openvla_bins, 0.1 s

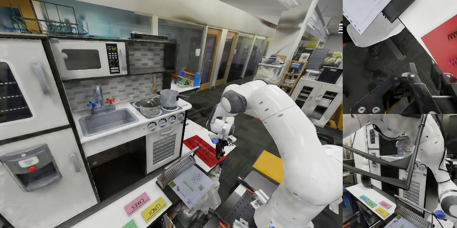R 365 343 1080, -16 95 25, -1 -25 97, 27. Camera 907, 6 -87 -48

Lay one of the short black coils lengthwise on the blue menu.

130 122 138 132 119 126 79
